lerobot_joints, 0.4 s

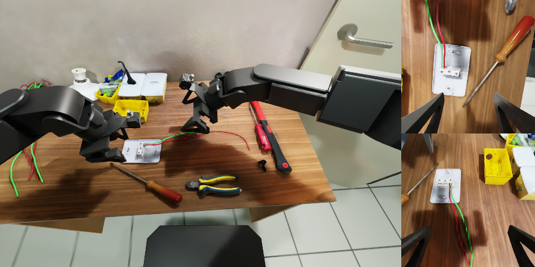R joints -60 23 83 -81 -57 31 28, 535 64 112, 1 77 -64, 100 0 1, 100. L joints 31 -55 -45 109 61 -41 -77, 427 221 113, 3 -27 -96, -99 -13 1, 64. Torso joints 40. Base. Camera 215 22 525, 53 0 -85, 0 -100 0
{"right_j1.pos": -59.7, "right_j2.pos": 23.0, "right_j3.pos": 83.3, "right_j4.pos": -80.8, "right_j5.pos": -57.0, "right_j6.pos": 30.8, "right_j7.pos": 28.4, "right_grip.pos": 100, "left_j1.pos": 30.6, "left_j2.pos": -54.6, "left_j3.pos": -45.1, "left_j4.pos": 109.4, "left_j5.pos": 61.1, "left_j6.pos": -41.4, "left_j7.pos": -77.1, "left_grip.pos": 64, "t1.pos": 40.0, "forward.pos": 0.0, "left.pos": 0.0, "turn_left.pos": 0.0}

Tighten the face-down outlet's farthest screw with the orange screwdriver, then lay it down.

{"right_j1.pos": -59.6, "right_j2.pos": 22.9, "right_j3.pos": 83.1, "right_j4.pos": -80.8, "right_j5.pos": -57.0, "right_j6.pos": 30.8, "right_j7.pos": 28.5, "right_grip.pos": 100, "left_j1.pos": 50.7, "left_j2.pos": -47.0, "left_j3.pos": -78.5, "left_j4.pos": 115.2, "left_j5.pos": 60.9, "left_j6.pos": -35.3, "left_j7.pos": -89.1, "left_grip.pos": 64, "t1.pos": 40.0, "forward.pos": 0.0, "left.pos": 0.0, "turn_left.pos": 0.0}
